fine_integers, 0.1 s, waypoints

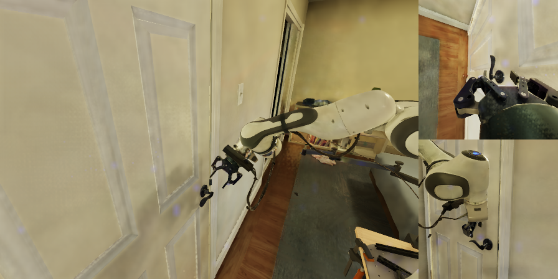R 769 15 229, 44 41 -80, 88 -2 48, 68. Camera 475 636 738, 44 -81 -40, -88 -48 0
76941,1545,22878,19715,21622,9839,6798

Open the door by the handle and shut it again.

77782,3156,20827,19548,21787,9833,4631
